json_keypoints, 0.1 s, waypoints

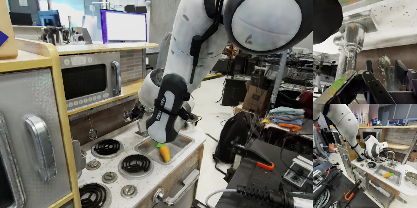R 792 -126 187, 64 -33 -70, 37 92 -10, 37. Camera 248 400 552, 59 -71 -37, -76 -65 4
{"arm": {"points": [715.5, -86.1, 271.3, 781.2, -151.8, 190.2, 802.2, -99.4, 184.6]}}

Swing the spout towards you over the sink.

{"arm": {"points": [683.6, -121.3, 285.6, 749.6, -182.2, 201.0, 763.9, -127.5, 192.2]}}
